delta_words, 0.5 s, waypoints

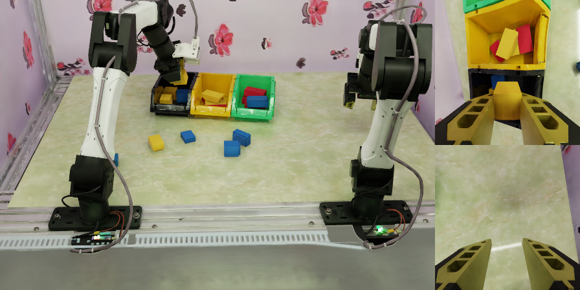R 380 627 1134, 6 93 37, 99 0 -15, 47. L -115 630 1323, 35 90 25, -12 30 -95, 30. Camera 748, 0 55 83, 100 0 0

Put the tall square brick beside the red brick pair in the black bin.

R right 0 open 1 L right 9 down 35 away 28 tipaway 6 cw 2 tipright 4 close 10
